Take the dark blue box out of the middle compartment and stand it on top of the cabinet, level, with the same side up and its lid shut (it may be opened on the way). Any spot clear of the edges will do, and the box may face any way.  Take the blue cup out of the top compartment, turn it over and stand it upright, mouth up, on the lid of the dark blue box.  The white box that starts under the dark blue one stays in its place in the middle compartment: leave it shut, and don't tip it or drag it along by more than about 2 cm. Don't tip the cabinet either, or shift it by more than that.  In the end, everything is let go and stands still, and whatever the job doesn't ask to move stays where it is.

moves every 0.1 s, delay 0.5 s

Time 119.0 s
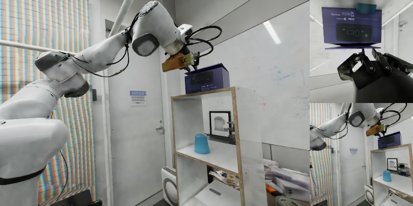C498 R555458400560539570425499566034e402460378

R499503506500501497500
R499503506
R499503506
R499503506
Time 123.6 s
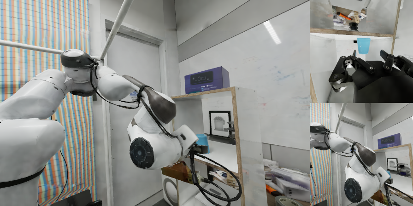C498 R545550386558526577420501560088e421460377

R498502502
R498503502
R498504501
R499503500
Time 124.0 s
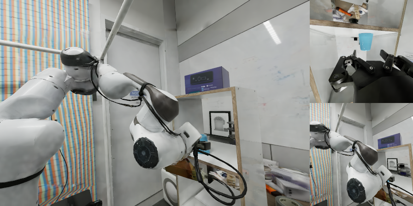C498 R548546386559521578420500560088e423459375

R499502499
R500502498
R500502498
R500502498
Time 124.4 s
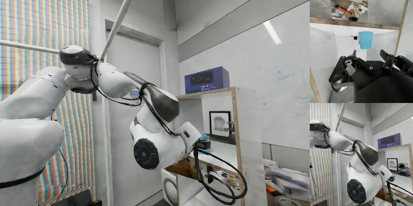C498 R548545386559519579420500560088e423458374

R500502499
R499502499
R499502499
R499502499
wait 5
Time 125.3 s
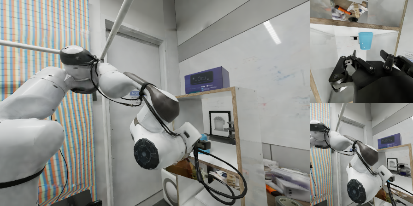C498 R548545386559520579420500560088e423458374

R507508509502500499500
R514517519505500497500
R522520526506500496500
R527518530505500496500
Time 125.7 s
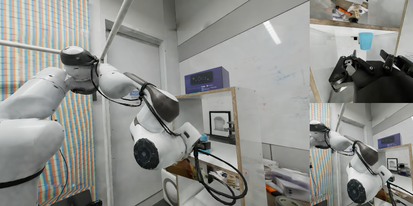C498 R548546386559520578420501560088e424459375

R530512529503500496500e526513502
R529506528502500497500e521509499
R525502522
R524499517
R521500515
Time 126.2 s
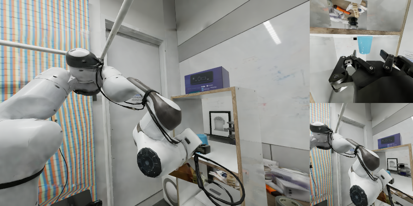C498 R550552392559516579420499560088e428461376

R519501513e511498493
R517502512e511497491
R514501508
R513498507
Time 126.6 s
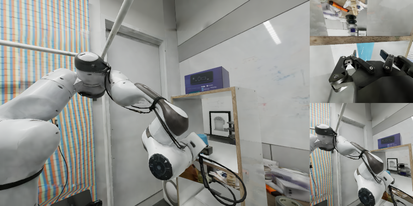C498 R555554399557514581418499558088e434464377

R512496507
R512496509e508492487
R512497509e509491486
R510496507
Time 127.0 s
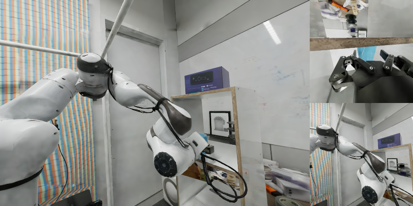C498 R558555403557515581418499558088e436465376

R508494504
R506493502
R505493502
R504494502
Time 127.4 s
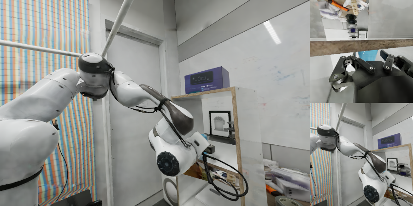C498 R560556404557515581418500558088e437465376

R502496501
hold
hold
R499502500
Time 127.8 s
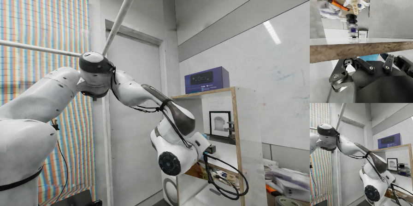C498 R562555405558514580419500559088e438464374

R499503500
R499502500
R499502500
hold
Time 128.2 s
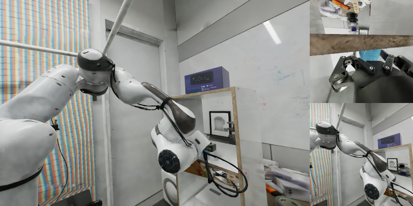C498 R562554406559513580420500560088e439462372

R500502499
hold
R500502499
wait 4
R500500500500500500460
R500500500500500500460
R500499500500500500460
R500499500500500500460
R500499500500500500460
R500499500500500500460
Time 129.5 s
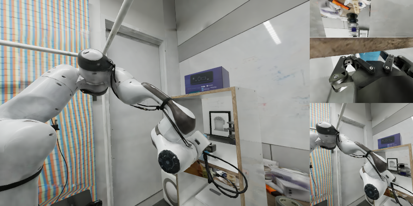C498 R562555406559514580420500560084e439462372

R500499500500500500460
hold
hold
hold
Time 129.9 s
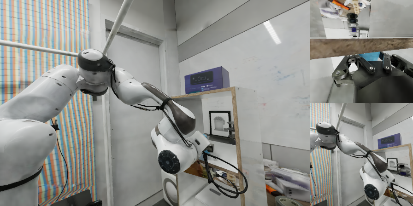C498 R562555406559514580420500560070e439463373

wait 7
R495492494
R491484488
R483477479503500503490
R475472473505499506490
R464468461511499513490e486451439
R456466451516499517490e485444419
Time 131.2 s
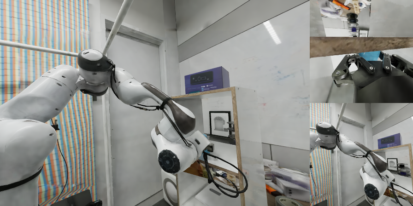C498 R562554405559514579420501560070e438462372

R451465444520500521490
R447464441522500523490
R452469454522500523490
R461471470520500519490
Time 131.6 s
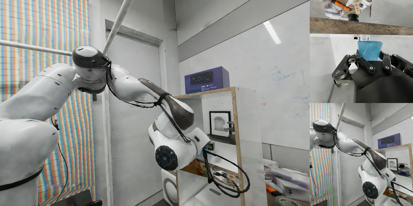C498 R559549398559516579420497560070e435457367

R464463478525500520490
R470441486533501521490e460507325
R477418487539503521490
R486404489540505521490
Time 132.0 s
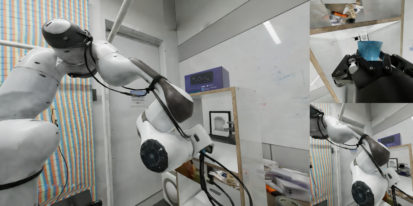C498 R550543380557520580424476560070e431446349

R489407489537505523490
R489419489532505526490
R488431490529504528490
R487438490526503529490
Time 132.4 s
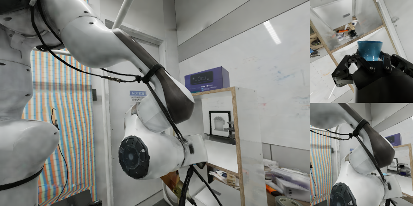C498 R539546370553528580438448559070e427439314

R488442490525502530490e456515474
R488444488524502531490e458513481
R489446487524503531490
R491445489523503532490
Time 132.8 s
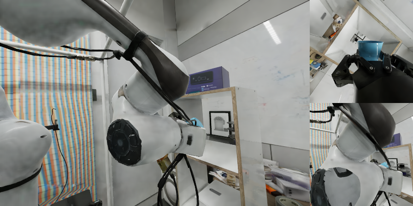C498 R537522367553513584466413535070e414444286

R493443491524503531490
R497439494524503531490
R502435496524504531490
R506433497524504531490
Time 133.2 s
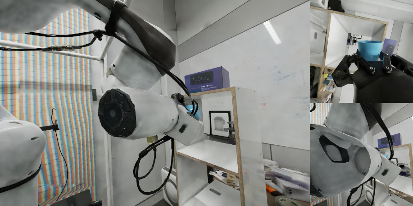C498 R535508365551509585499401511070e404448278

R508432498524503531490e484497509
R509432499524503531490e487495512
R509433498523503531490
R511434500523502531490
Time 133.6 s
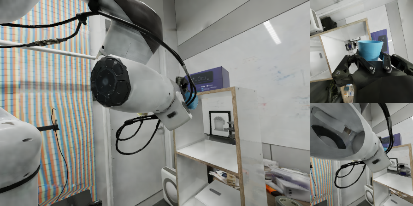C498 R534493365551505586534407485070e397450277

R513435502524502531490
R520436508524502530490
R527437515525503528490
R538440526525504525490
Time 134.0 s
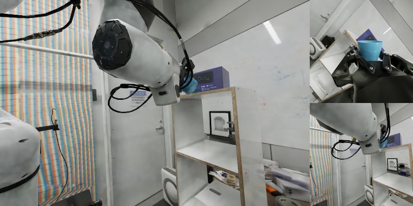C498 R535475366552500585562431462070e394450277

R546443536525504523490e539475540
R552455543519503518490e545473550
R556466546513503513490
R557480548507503508490
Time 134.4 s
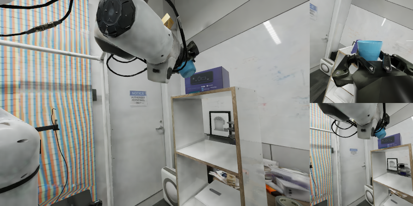C498 R538458368553494584578466448070e395448280

R558489549503502504490
R558494548
R558495548
R545492534
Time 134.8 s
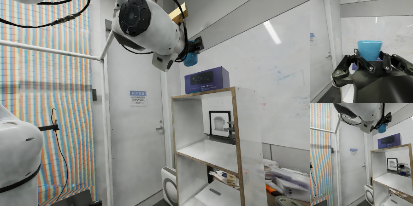C498 R549445379557487581582496442070e404443289

R531490521
R518486509
R510483501
R505482497502500498490
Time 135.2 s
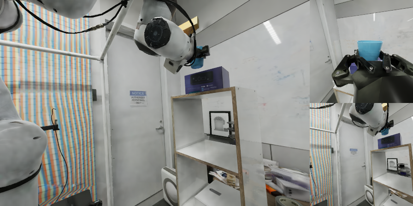C498 R560446392558488580581501441070e415438303

R503484497
R502488499
R501494501
R500499501
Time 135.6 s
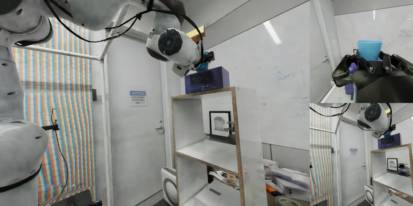C498 R569448400559490580580500440070e421437315

R501501501
R501502501
hold
hold
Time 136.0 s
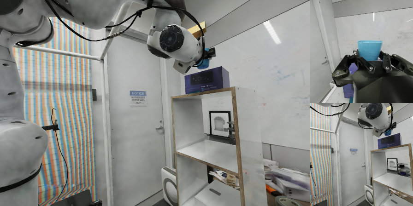C498 R569443399559487580580500441070e422437315

hold
hold
hold
hold
hold
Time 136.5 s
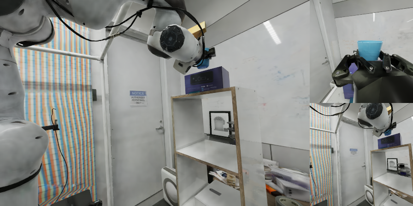C498 R570444399559487580581500441070e422437315

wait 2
R502507504
R505513507
R505517506
R504519504
R502517501
R500514498
R498511497
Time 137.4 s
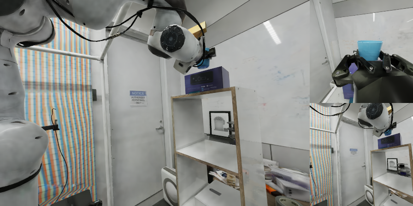C498 R570445400559487580581501441070e422437317

R497510497
R496508497
R495506497
R495505497
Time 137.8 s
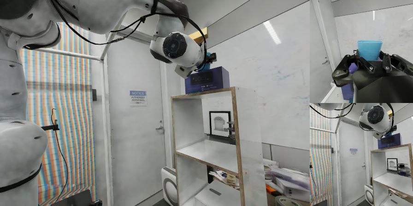C498 R572449402559488580581502441070e423437319

R495504497
R495504497
R495504497
R495503497
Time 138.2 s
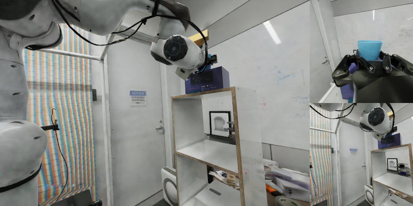C498 R572451401559488580581502441070e424438320

R496503497
R496503498
R496503499
R497503500
R498504501
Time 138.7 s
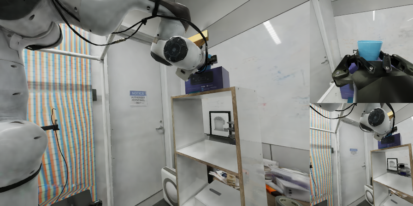C498 R572451401559487580580500441070e424438319

R499504501
R500504502
R500504502
R500504502500500501519
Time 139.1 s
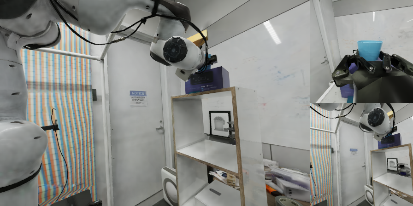C498 R571451400559486580580500441070e423437319

R500504502500500501519
R500504502500500501519
R501500501500500500512
R502493499
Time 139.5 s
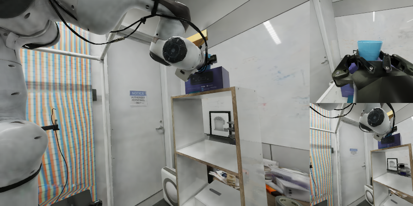C498 R571451400559486580580500441070e423437318

R503490499
R503490499
R502491499
R502494500
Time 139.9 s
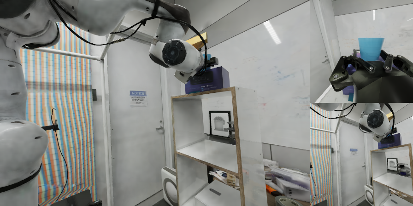C498 R570454401559488580581501441087e423437318

R502497500
hold
hold
R496501493
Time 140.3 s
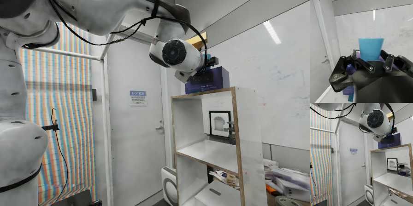C498 R570452401559487580581500441088e423437318

R491500487
R484499479
R477500473
R469500467
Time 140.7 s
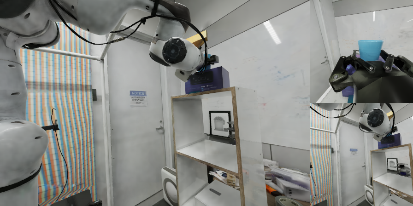C498 R571451401559486580581500441088e423437317

R464500463
R459499462
R457498462
R464500475
R472502487
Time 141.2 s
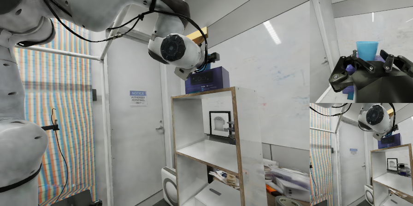C498 R569450394560486579580501440088e420438312

R480505497
R487508502497499501500
R490509503496499501500
R492508503496499501500
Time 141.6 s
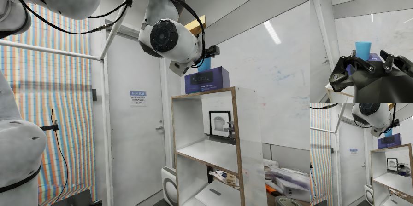C498 R562448383560485578579501439088e414439302

R494505501
R496502499
R498501498
R499500498
